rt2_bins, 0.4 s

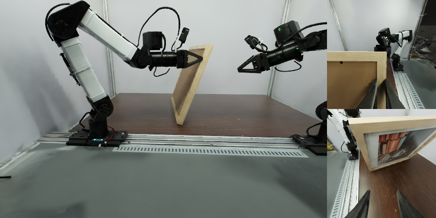R 175 -140 237, 28 88 -39, 95 -30 -1, 54. L 150 36 278, 5 -100 2, -100 -5 1, 18. Camera -560 130 303, 95 6 -31, 6 -100 0

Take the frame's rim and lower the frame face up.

0 118 165 120 151 123 148 109 128 155 126 104 129 128 243
